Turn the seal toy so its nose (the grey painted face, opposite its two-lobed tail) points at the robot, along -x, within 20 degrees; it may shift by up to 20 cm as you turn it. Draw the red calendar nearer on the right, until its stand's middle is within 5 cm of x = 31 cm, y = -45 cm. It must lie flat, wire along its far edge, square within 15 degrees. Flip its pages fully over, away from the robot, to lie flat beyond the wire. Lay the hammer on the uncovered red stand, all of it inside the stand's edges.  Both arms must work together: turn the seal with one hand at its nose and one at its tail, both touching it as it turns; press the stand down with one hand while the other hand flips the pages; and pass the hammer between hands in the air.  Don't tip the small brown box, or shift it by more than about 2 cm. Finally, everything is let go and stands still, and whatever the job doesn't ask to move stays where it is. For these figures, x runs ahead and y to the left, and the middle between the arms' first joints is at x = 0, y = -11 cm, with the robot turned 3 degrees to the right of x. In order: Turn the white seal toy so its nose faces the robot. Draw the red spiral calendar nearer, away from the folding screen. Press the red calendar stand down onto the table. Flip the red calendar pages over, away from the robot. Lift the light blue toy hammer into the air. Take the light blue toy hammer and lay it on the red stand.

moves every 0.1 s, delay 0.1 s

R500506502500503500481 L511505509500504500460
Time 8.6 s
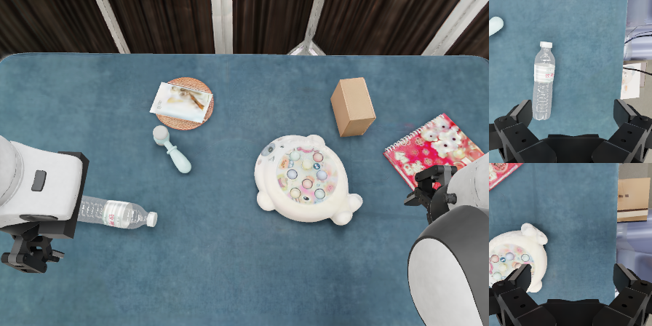C568 R563629273499600499494499400085e556546155 L436632278498600498497498400085e433546161

R500512504500506500481 L522510518500508500460
R500518505500509500482 L533515526500512500460
R500518503499508500500 L529515523498511500460
R500523504498509500500 L532517526497512499460
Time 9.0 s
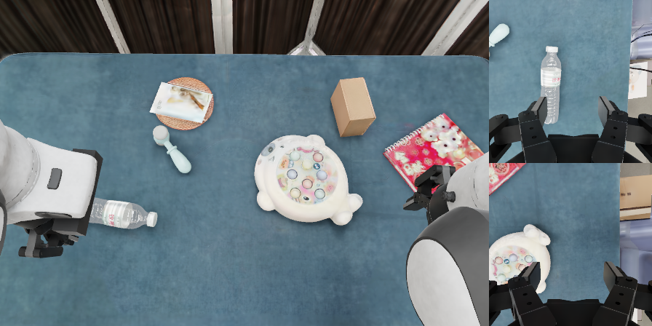C568 R563630274499600501489501401066e556546156 L442634282497600501490501401045e432544164

R500525505498510500500 L534518529497513499460
R500527506498511500500 L538519533497515498466
R501523505498509500500 L532516526497512498481
R501524505498510501500 L534517526497512498495
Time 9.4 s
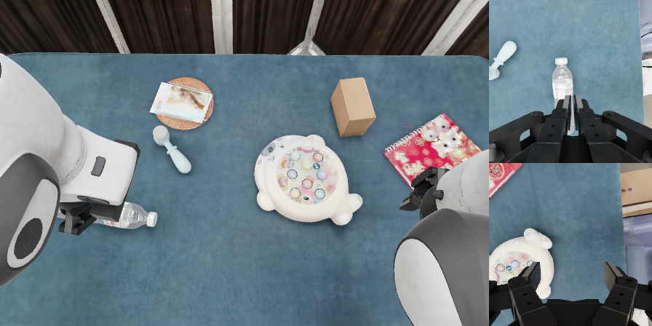C568 R563635275500600501482501402066e556545158 L450638289496600501478500402002e432541174

R501524505498510501500 L536518528497512497500
R500526506499512501500 L540519531498514497500
R500523504498509501500 L533516525497511497500
R500524504498510500500 L535517526497512497499
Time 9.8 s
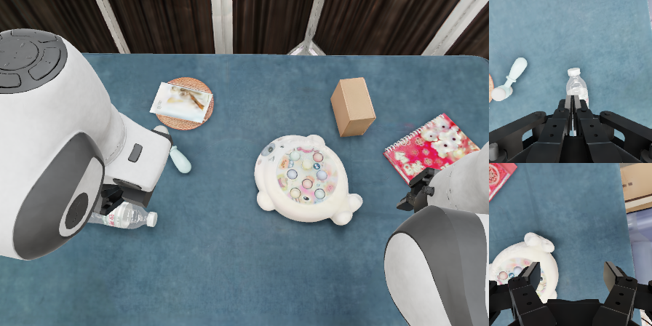C568 R563639277499600501475501403066e555543161 L457641295496600501469500405002e433539183

R500525505498510501500 L537518527497512497499
R500527506499512501500 L541519531498514497499
R500523504499510501500 L534516524498511498499
R501524504498510501500 L535518525497512498499
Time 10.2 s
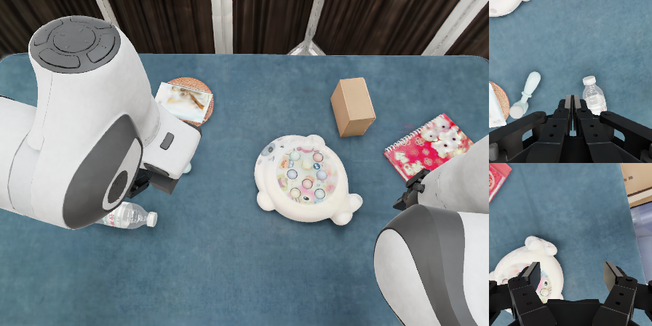C568 R563644278500600501467501406066e555542165 L467645302497600501457500410002e436538195

R501524504498510500500 L536519527497513498499
R501526505498512500500 L539520531498514498499
R500523504498509501500 L532517526498511498499
R500526504498510501500 L533518527498512499499
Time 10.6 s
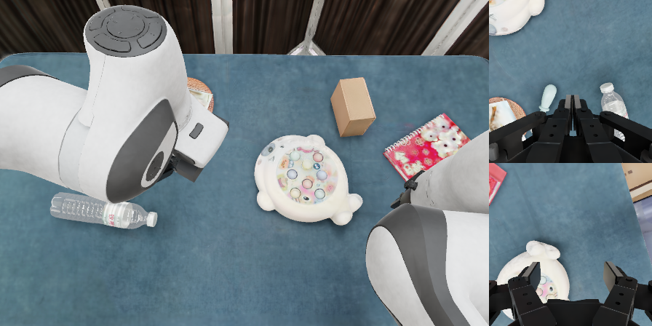C568 R563648280500600501460501408066e554541168 L474648308498600501449500414002e438538204

R500528505498510501500 L534519528498513499499
R501531506499512501500 L537520532498515499499
R500527504498509501500 L530517526499512500499
R501528504498510501500 L531519528499512500499
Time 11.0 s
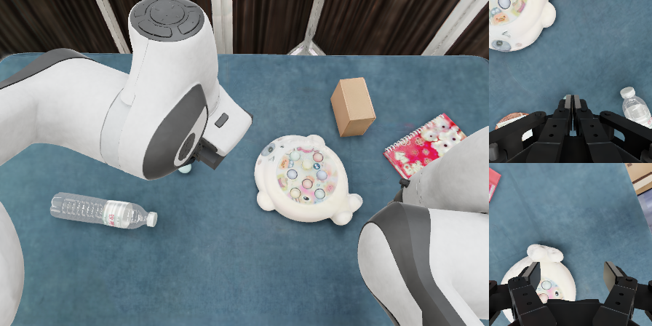C568 R563653281500600501453501412066e554540173 L484652314499600500440500420002e441540213

R501528505498510501500 L531520530499513501499
R501530506499512501500 L535521533499515501499
R500526504499510501500 L528517527499512501499
R500527504498510501500 L530519528499513501499
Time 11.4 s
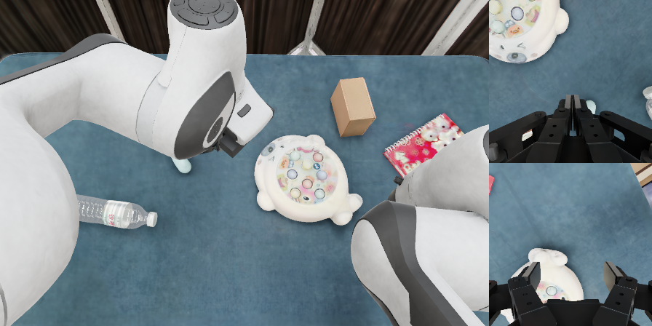C568 R563659283500600502445501416066e555539179 L493656322500600500431500428002e445543224

R500527504498510501500 L531520529499514501499
R500529505498511501500 L535521532500516501499
R500525503498509501500 L528517526499512501499
R500526503498510501500 L530519528499513501499
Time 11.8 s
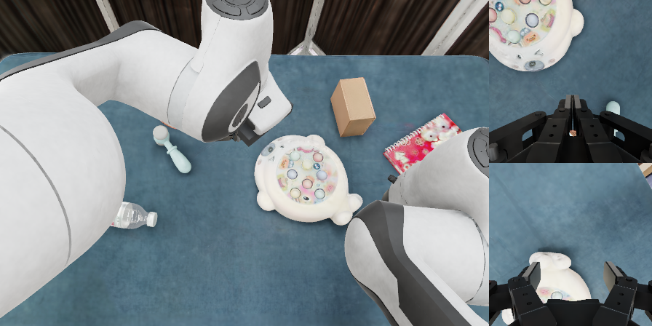C568 R563664285500600501439501421066e555538185 L502660329500600501423501436002e449548233

R500525504499511501500 L531519529499514501499
R500526505499512500500 L534520532499515501499
R500522503499509501500 L527517525499512502499
R501523503498509501500 L529519526498512502499
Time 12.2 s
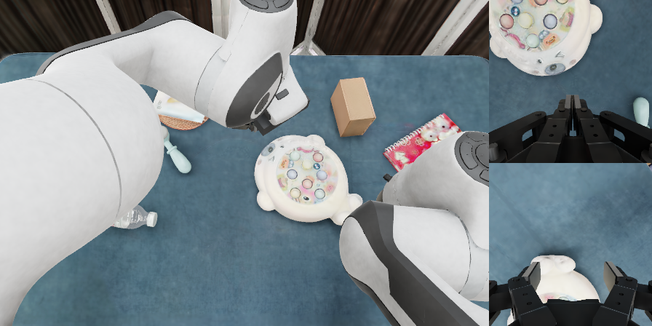C568 R563669286500600501432501426066e555538190 L510663336501600502416502445002e452554241

R501523503498510501500 L530520527498512502499
R501525504498512500500 L534521530498513502499
R500521504499509500500 L527518524498511502499
R501521504499509500500 L528523525498512502499
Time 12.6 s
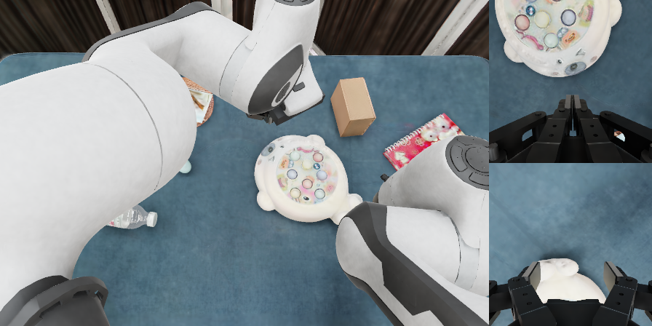C568 R563673287500600501426501432066e556538195 L519667342501600501411502454002e457561248

R501520504499509500500 L528525525498513502499
R502520504498510500500 L528526525498514502499
R502519504498509500500 L525524523498512502499
R502518504498508500500 L521525519499511502499
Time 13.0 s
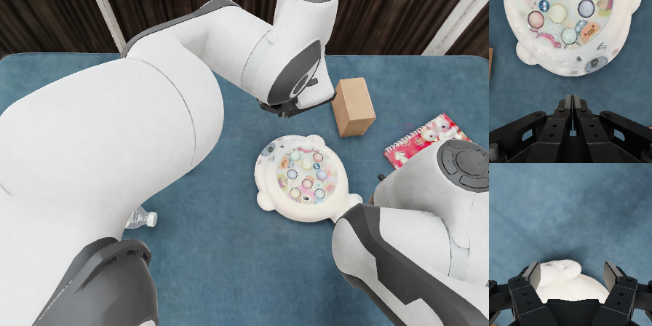C568 R563677287500600501421501438066e557538199 L526673348501600501407501464002e461569255

R503517505498507500500 L516523516499511502499
R503516506498506500500 L512521512499510501499
R503515506499506499500 L510518510499509501499
R502514505499505499500 L508515508499508502499
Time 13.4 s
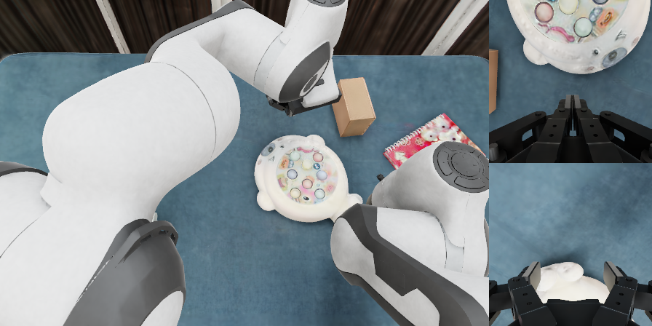C568 R563679288499600501418500443066e557538202 L530678352501600501404502471002e464576259

R502513504499504499500 L507514507499507502499
R502513504498504500500 L507513506499507502499
R503512504498504500500 L507513505499507502499
R503512504498504499500 L506513505499506502499
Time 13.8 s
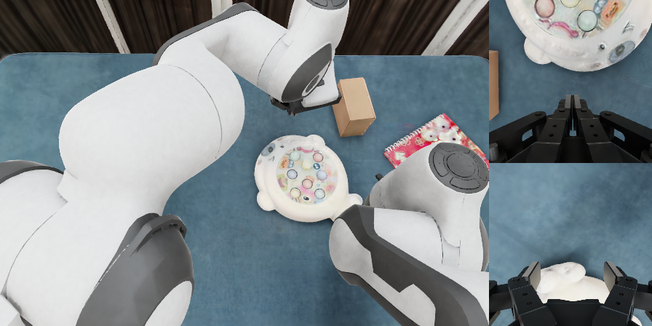C568 R563681288499600501416500445066e558539204 L532681353501600501403501476002e465579260

R503511504499503499500 L505511504498505502499
R502510504 L504509503498504502499
R502509503 L503507502499504502499
R502509502 L502506501499503501499
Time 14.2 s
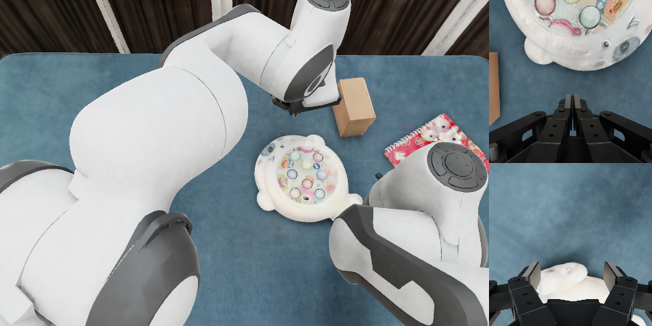C568 R563681289500600501415500447066e558539205 L533682354501600501403501477002e466581261

R502508502 L502505500499503501499
R502508502 L501505500499503501499
R501506502 L501504500
R501503502 L501504501
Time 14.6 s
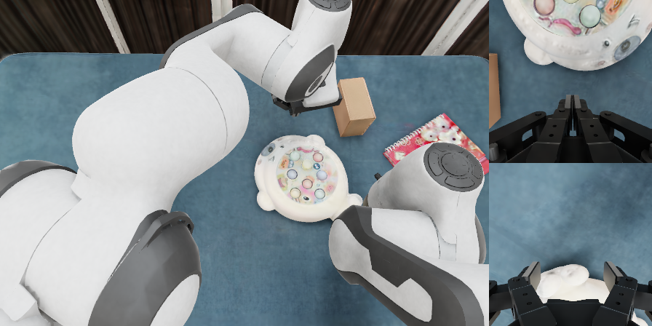C568 R564683289500600500415501447066e558539207 L533683354500600500402500480002e466582262

L500502501
hold
R500498499
R500498499
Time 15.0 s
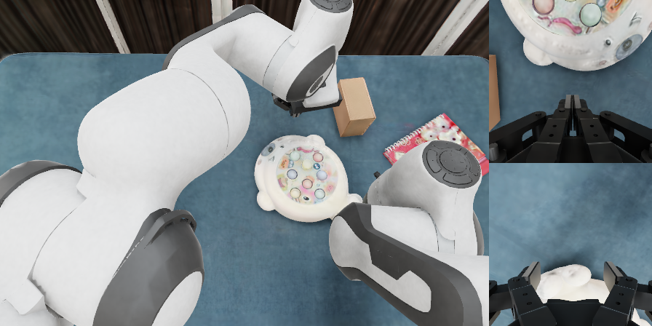C568 R564684290500600500415500448066e559539208 L533684354500600500402500480002e466584262

R500498498
R500498498
R500498498
R500498498
R500498498
R500498498
R501510499 L500512498
R503521500500499500500 L500525498500499501499
R503532499 L500535498
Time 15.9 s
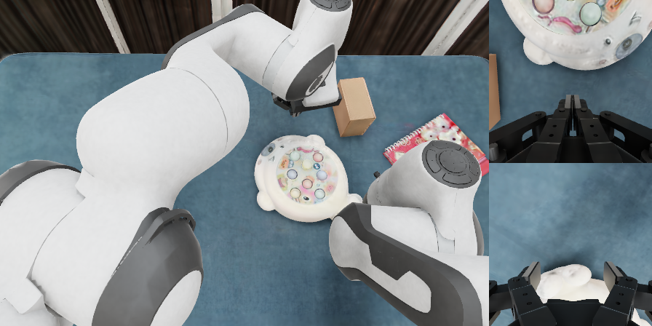C568 R564684290501600501415501447066e559540210 L533685354500600500402500480002e466585263

R502540499 L501542499
R502541498 L503540502
R502538499 L503534504502498499499
R502530505 L503524502503498499499
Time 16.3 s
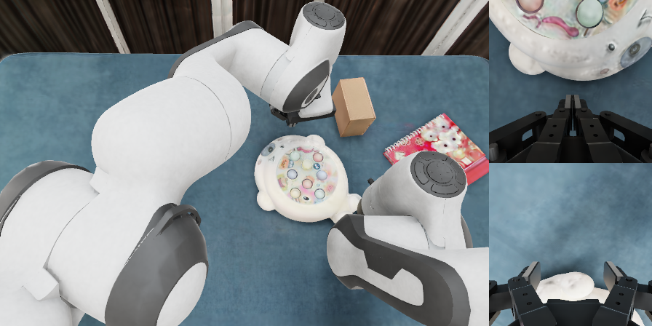C568 R564693289501600501416501446066e561542217 L532696352499600497402498481002e467588264

R501522511 L503516499503498499499
R501514516 L503508497503498500499
R500509518 L502504494503498500499
R500510518 L502503491503498500499
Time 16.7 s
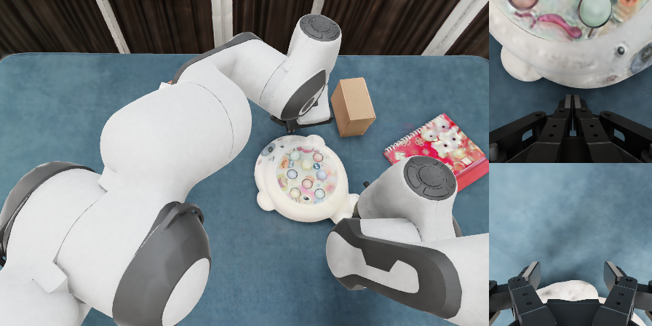C568 R564697291500600501415501447066e563544222 L533699352500600497402499481002e467590265

R500513517 L501502489503497500499
R500516514499498500500 L498500490503496500499
R501518513498497500500 L494498492503494501499
R501516513499495501500 L490496495503492501499
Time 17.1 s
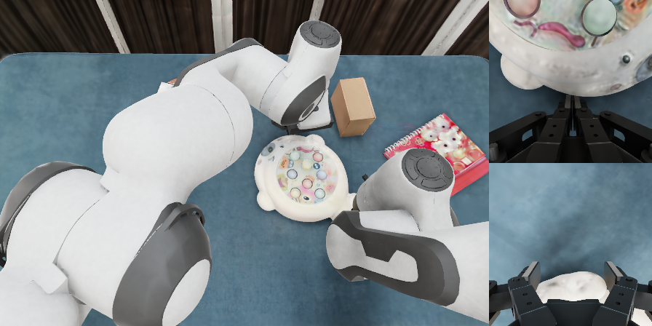C568 R564698294501600501416501446066e564545225 L534701350500600497402500481002e467590265

R502513515499494501500 L486495497503490501499
R502510518499491500500 L482496497502488501499
R503509520500488500500 L479496497502487501499
R504508521499487500500 L477497496502486500499
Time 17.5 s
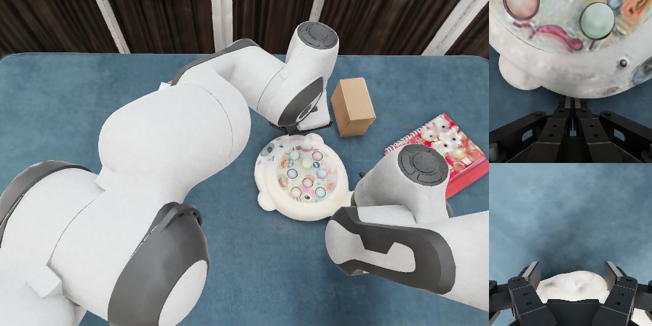C568 R564699297501600501419501441066e565547228 L531701350499600498404499474002e466588264

R504508520499486501500 L477496495502485500499
R504508520498486501500 L477496494502485500499
R503509520498486501500 L477496492501485500499
R502509520498486501500 L477496491501484499499
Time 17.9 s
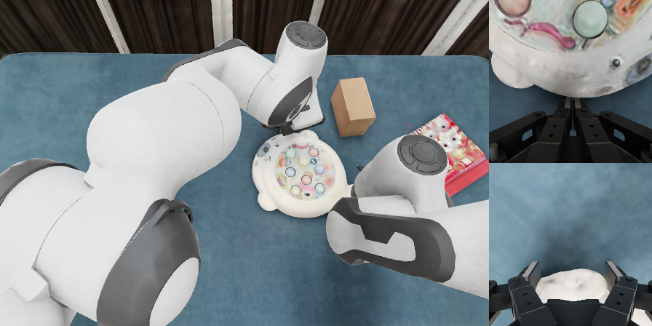C568 R565699301501600501426501433066e565548230 L525701351498600499407498464002e464586264

R500509521499485501500 L478496490501484499499
R499509521499485501500 L478496489501483498499
R498509521498485501500 L478496488501483498499
R497509521498485501500 L478495487501483498499
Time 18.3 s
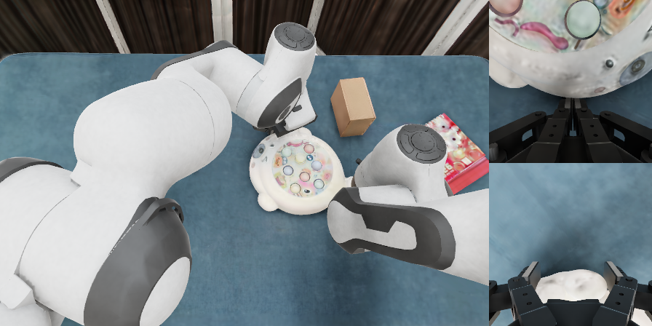C568 R565699306501600501434502425066e566549232 L519701351498600499412498453002e462583263

R496509522498484501500 L478495486501482498499
R494509522499484501500 L478495485500482497499
R493509522498484501500 L478495484500482497499
R492509522498484501500 L478495483500482497499
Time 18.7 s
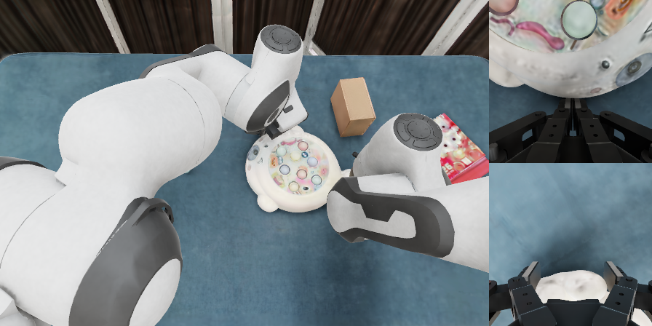C568 R565699310501600501444502417066e567551234 L513701349498600499418498443002e461579262

R491510522498484501500 L479495482501481497499
R490510522499483502500 L479495481501481498499
R489510522499483502500 L479495480501481498499
R488510522499482502500 L479495478500481498499
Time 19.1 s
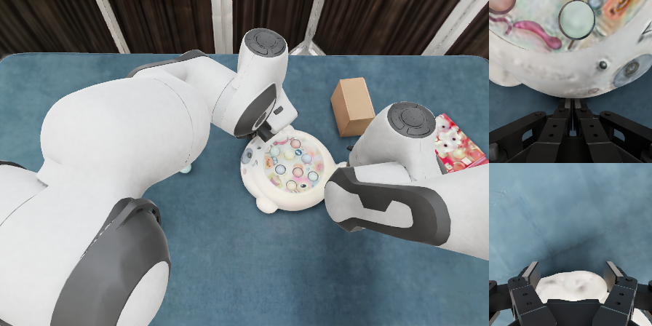C568 R564699314501600501454502411066e567552236 L508701348497600500425498434002e459576261

R487510523498482501500 L479494477501480497499
R485510523498482501500 L480494476501479497499
R484509524498481502500 L480494475501479497499
R482510524498480502500 L480494474501478497499
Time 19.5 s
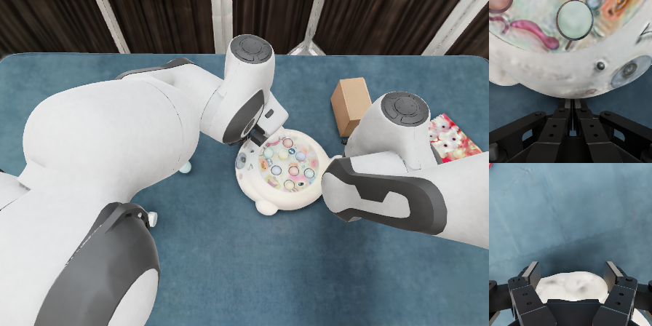C568 R562699320502600501469502405066e568554239 L501701344497600499437498422002e457572258

R481510525498480502500 L481494473501478497499
R480510525498479502500 L482494472501477497499
R479510525499479502500 L483494471501476497499
R478511525499478502500 L485493470501476497499
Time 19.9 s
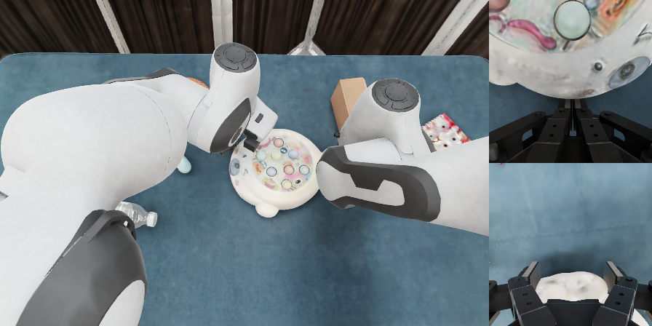C568 R559699326502600501486501401066e569556242 L495701339497600499451497413002e456567255

R477511525498478502500 L486493469502476497499
R475511524498478502500 L488493469502475497499
R474511525498477502500 L489493468502475497499
R473511524498477502500 L491492468502474497499
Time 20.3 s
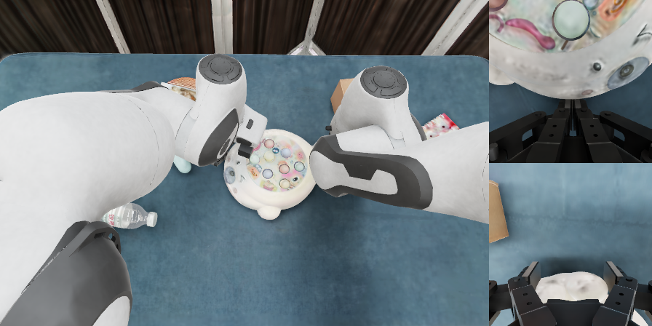C568 R555699332502600502505502400066e569559245 L489702332497600498468497405002e454563252

R472511523498477502500 L493492469503474497499
R471511522497477502500 L495492469503474498499
R470512521497476502500 L496491470503474498499
R468513520497476502500 L498491470503474497499
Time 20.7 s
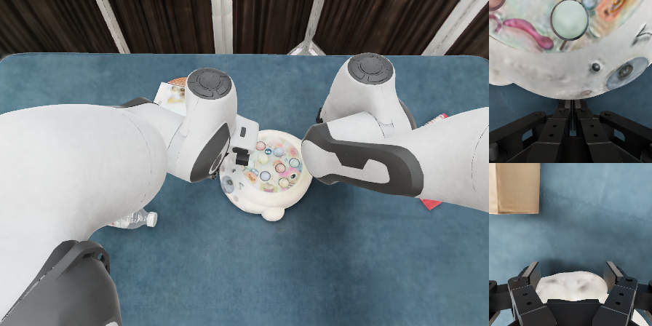C568 R551698338502600502525501403066e569562248 L486702325497600497488497401002e454560248

R467513520497477502500 L499491472503474497499
R466513518497477502500 L500491473504474497499
R465513517497477502500 L501491474504474497499
R464513516497477502500 L502491475504475497499
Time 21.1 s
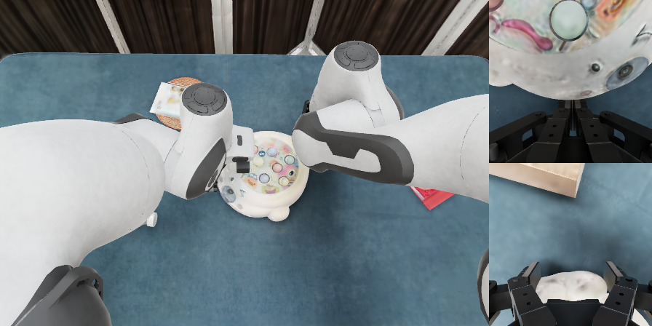C568 R545698344502600502543501410066e569566252 L484702318497600496508497400002e455557245

R464513514497477502500 L503490476504475497499
R463514512497477501500 L504490478504475497499
R464514511497478501500 L504490479504475497499
R463514509497478501500 L505490481505476497499
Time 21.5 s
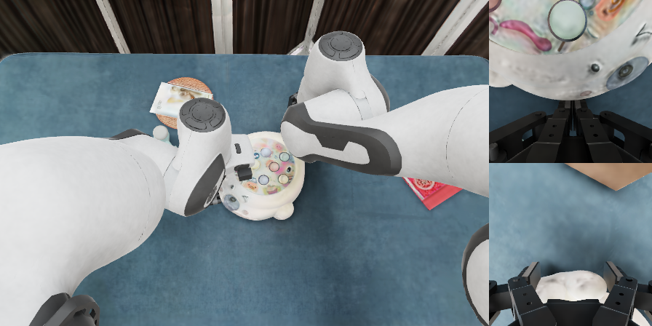C568 R539698348501600502560501420066e568569254 L484702311497600496527497404002e455555241

R464513508497478501500 L506490483505476498499
R464513507497479501500 L507490484505476497499
R464513505496479501500 L508489485505477497499
R465513504496479501500 L508489486505477497499
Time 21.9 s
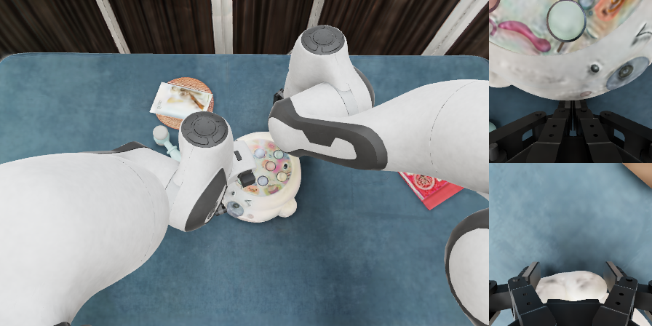C568 R532698352501600503573501431066e567572257 L485702305497600496543498410002e456553238

R464513502496479501500 L508490487505477497499
R465513501496480501500 L508489488505477497499
R465514500496480501500 L509490489505477497499
R465514498496480501500 L509490490505477497499
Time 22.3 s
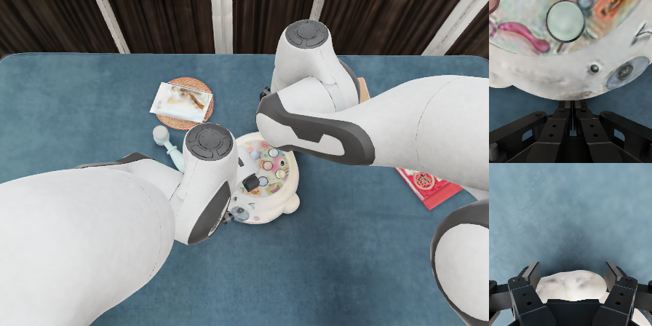C568 R526698354501600503583501444066e565574259 L487702300496600496557499418002e458552235

R465514497496480501500 L509490491505478497499
R466514496496480501500 L509490491505478497499
R466514495496480500500 L509490492505478496499
R466514493496481500500 L509490493505478496499
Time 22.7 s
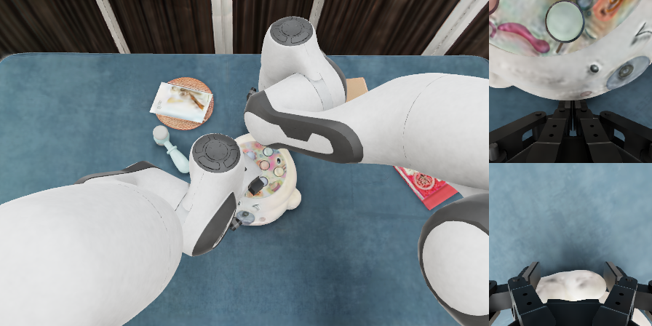C568 R519698355500600503591501458066e563576260 L490702296496600496569500428002e459551233

R467514493496481500500 L509490494505478496499
R474512493496485500500 L505490497505482497499
R482509494496489500500 L502490500505487497499
R493504500496493500500 L495487498505490497499
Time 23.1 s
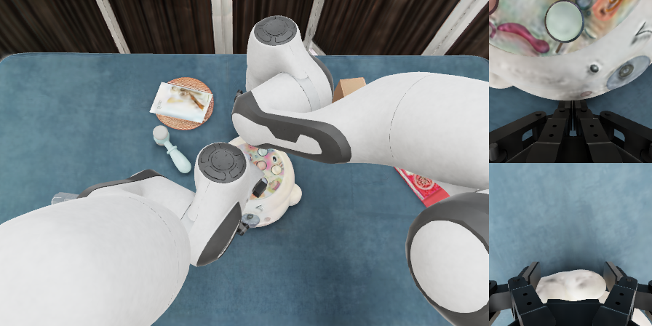C568 R514698355501600503595500469066e562578261 L492702293496600496577500437002e459550231

R501499507496494501500 L488485494505492496499
R504482510496495501500 L486467492504492496499
R505466512496496501500 L484451488503493497499
R502451508496497502500 L487434489503493497499
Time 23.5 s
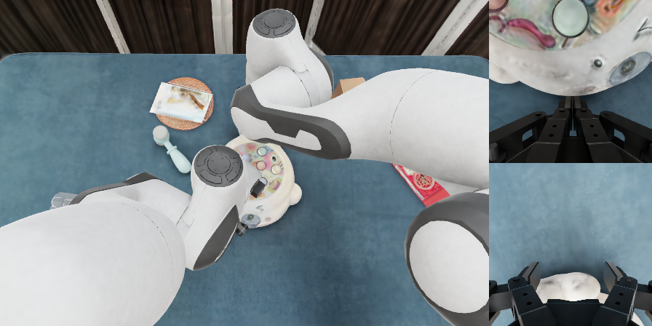C568 R516694358502600503596499471066e562577261 L490699293498600498579501438002e456548227

R499440502497497502500 L490424489502494498499
R496454496497497502500 L493440489502494498499
R495472492497496502500 L494461489501495497499
R495491490496496502500 L494483488501495498499
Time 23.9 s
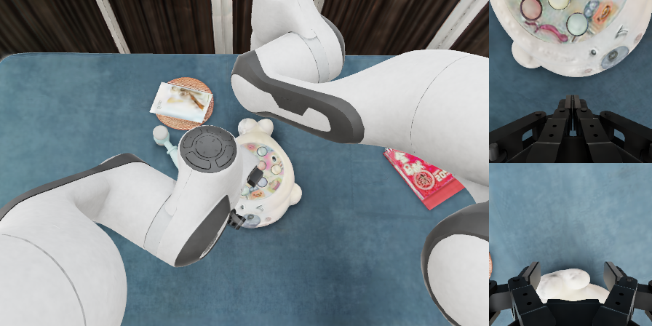C568 R517678361502600504596499471066e562573258 L489680293499600500579501439002e447542218

R495504489496496503500 L493498489500495499499
R495508489495496503500 L493502491500495500499
R495508490496496503500 L494501493500495499499
R496506493497497502500 L496499496501496499499
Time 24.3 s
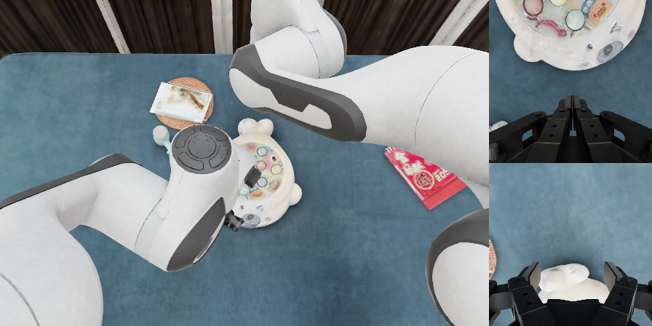C568 R516678360501600501596499473066e562572257 L488680291499600499580500440002e445541215

R498505496 L498497498501497499499
R499503499 L500496500
L501496500
L501497500
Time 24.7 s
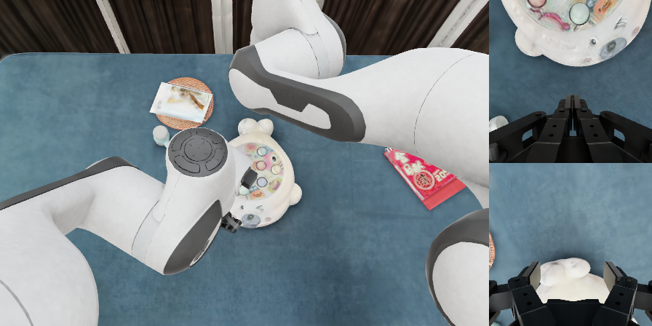C568 R515679358500600500597500474066e562572257 L487680290499600499582500443002e444540214

hold
R499500502
R499500502
R499500502
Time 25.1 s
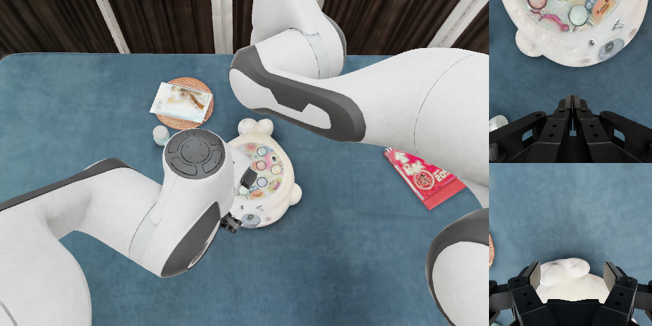C568 R516679358500600500597500474066e562572257 L487679290500600499582500443002e443540214

R499500502
R499500502
R499500502
R499500502
R499500502
R499500502
R509489501499507500494 L514500506503506500540
R519478499498514500494 L528498511506512499540
R522475499498515499494 L531499511506513499540
R534475495497518498500 L538499513505515499540
